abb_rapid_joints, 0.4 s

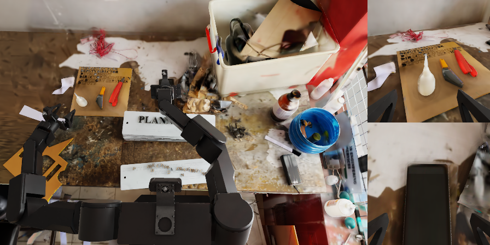R joints -56 -5 60 -55 -40 -47 59, 628 36 69, 60 2 -80, 5 -100 1, 99. L joints 10 -61 -9 70 57 -34 -5, 489 496 123, 90 -35 -25, -36 -93 0, 75. Camera -7 -44 1234, 37 -1 -93, 1 -100 1
T_ROB_R: MoveAbsJ [-56.4,-5.0,60.3,-55.5,-39.8,-46.7,58.6], vmax, fine, tool0;
T_ROB_R: g_MoveTo 98.8;
T_ROB_L: MoveAbsJ [10.3,-60.8,-9.4,69.6,56.8,-34.0,-5.1], vmax, fine, tool0;
T_ROB_L: g_MoveTo 74.8;

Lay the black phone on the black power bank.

T_ROB_R: MoveAbsJ [-55.6,-5.0,60.2,-55.6,-40.4,-46.6,58.7], vmax, fine, tool0;
T_ROB_R: g_MoveTo 100.0;
T_ROB_L: g_MoveTo 75.3;
